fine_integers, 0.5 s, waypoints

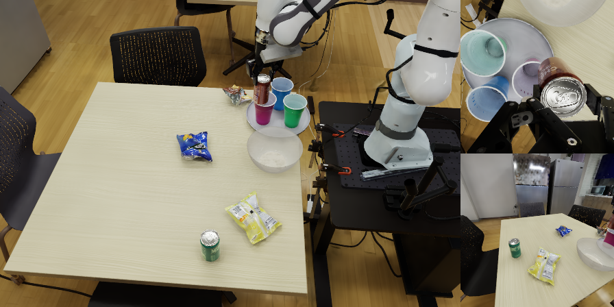R 434 -176 241, 2 1 -100, 88 47 2, 58. Camera 467 919 1077, 5 -66 -75, -100 -8 0
43434,-17615,24112,16101,26872,248,5782

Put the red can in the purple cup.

41376,-22087,24003,14849,27693,-2,4780
